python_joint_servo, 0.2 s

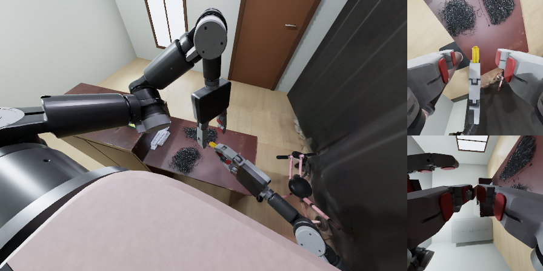R joints -98 89 -147 97 47 -14 -146, 384 128 268, 38 92 -11, -5 -9 -99, 16. L joints -154 -110 133 -71 -44 122 -134, 399 162 316, -4 -9 -100, 92 -39 0, 106. Torso joints 206. Base. Head 28 55. Camera 70 39 834, 51 26 -82, 47 -88 0
right.servo_j([-1.718, 1.561, -2.557, 1.701, 0.826, -0.245, -2.540])
right.gripper.move(0.016)
left.servo_j([-2.693, -1.919, 2.326, -1.238, -0.768, 2.129, -2.341])
left.gripper.move(0.106)
torso.move(0.206)
base.move(0.000, 0.000, 0.000)
head.move(0.488, 0.959)

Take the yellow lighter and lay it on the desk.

right.servo_j([-1.741, 1.592, -2.516, 1.710, 0.729, -0.295, -2.489])
left.servo_j([-2.670, -1.889, 2.324, -1.311, -0.771, 2.170, -2.361])
head.move(0.486, 0.959)
